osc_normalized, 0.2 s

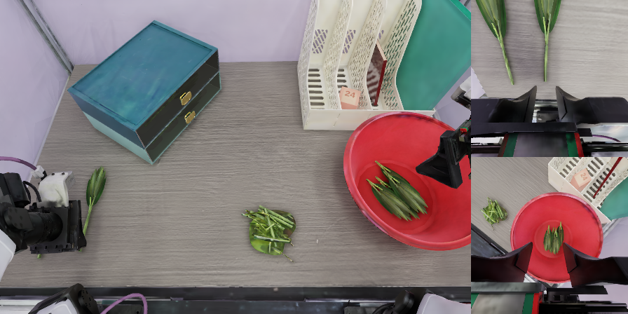R 280 -362 216, 56 48 -68, 64 -77 -1, 71. L 158 377 54, 35 2 -94, 7 -100 1, 40. Camera -7 4 707, 50 2 -86, 1 -100 -2

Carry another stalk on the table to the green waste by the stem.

[0.000, 0.000, 0.000, 0.000, 0.000, 0.000, -0.66, -0.001, 0.002, 0.002, -0.004, 0.005, 0.000, 0.08]
